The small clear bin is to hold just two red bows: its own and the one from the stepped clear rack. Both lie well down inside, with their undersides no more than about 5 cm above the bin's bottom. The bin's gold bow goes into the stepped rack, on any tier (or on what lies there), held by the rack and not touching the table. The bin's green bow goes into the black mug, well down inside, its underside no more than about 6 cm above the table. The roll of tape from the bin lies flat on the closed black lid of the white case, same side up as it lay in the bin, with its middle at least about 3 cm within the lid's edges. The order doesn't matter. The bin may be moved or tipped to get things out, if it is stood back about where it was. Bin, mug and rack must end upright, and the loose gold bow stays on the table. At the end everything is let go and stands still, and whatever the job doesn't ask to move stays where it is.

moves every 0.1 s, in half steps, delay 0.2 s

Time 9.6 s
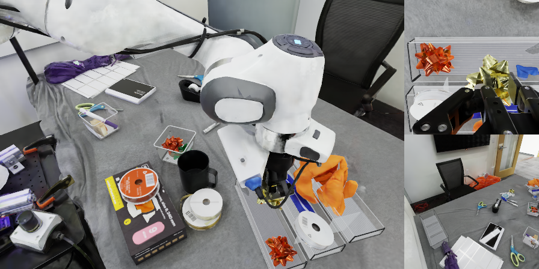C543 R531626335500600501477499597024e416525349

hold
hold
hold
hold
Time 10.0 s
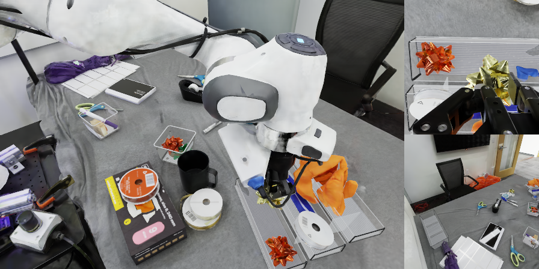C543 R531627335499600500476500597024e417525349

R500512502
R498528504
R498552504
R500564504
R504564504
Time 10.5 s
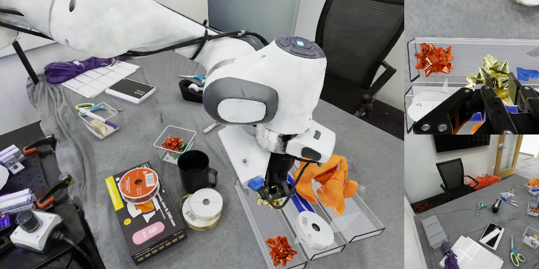C543 R530628335499600500476500597024e417526349

R510558502
R512546500500500494490
R514536500500500492490
R514528498500500492490
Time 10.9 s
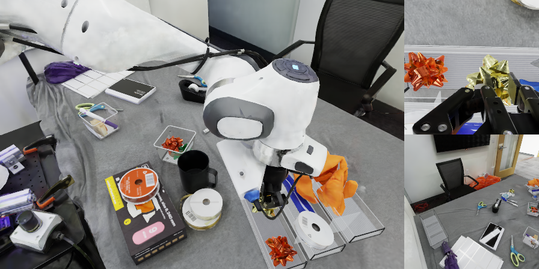C543 R529638336497600500475499597024e418531349

R514524498500500494490
R512518498
R512518498
R512518498
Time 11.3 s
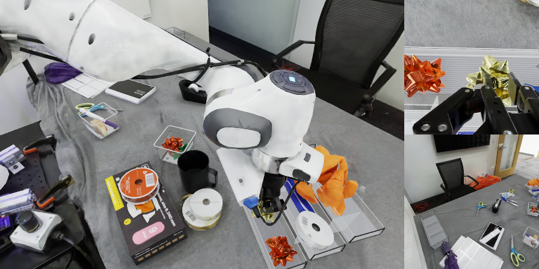C543 R529642336497600501475499597024e419533348

R512520498498500494490
R512518498498500494490
R512512500498500494490
R512508500500500494490
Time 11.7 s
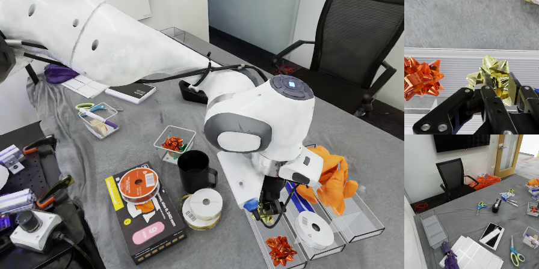C543 R529644336497600500475499597024e419534348

R512504500500500494540
R512502500500500494540
R510502500500500494540
R508502500500500496534
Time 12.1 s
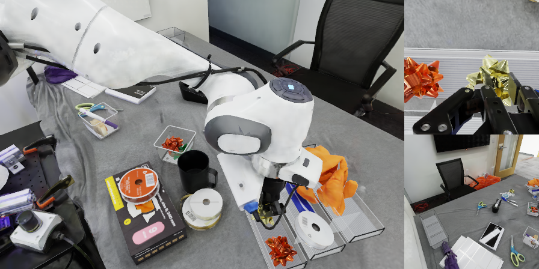C543 R529645336498600500475499597033e420535348

R502502500500500498525
R500502500500500498515
R498502500500500500505
hold
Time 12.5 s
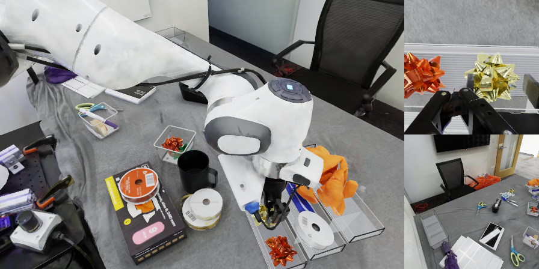C543 R531645336500600500475500597066e420535348

R496500500
R496500500
R496498500
R496498500
R496498500
R496498500
R496498500
R496498500
R496498500
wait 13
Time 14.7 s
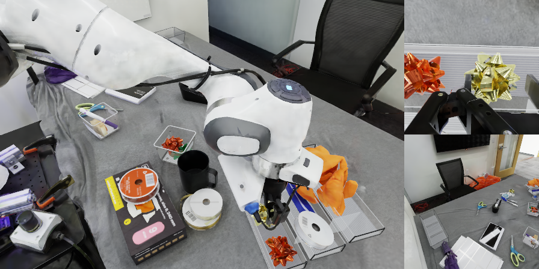C543 R530645336500600500475500597068e420535348

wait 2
R500482500
R502464500
R498426502
R496396504
R474386524500510500500
R451386543500520500500
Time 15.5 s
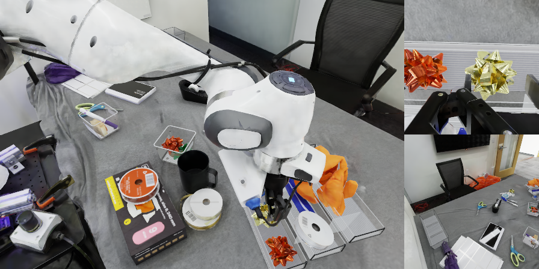C543 R531640336500600500475500597068e419532349

R415406576500532500500
R386422602500540500500
R366446619500542500488
R356464623498542498488
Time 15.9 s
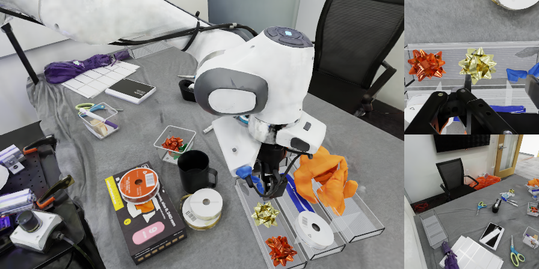C543 R526624341499600500482500598068e413518351

R352480621498544496491
R352490615498544494500
R358494611498544494500
R364494609500542492500
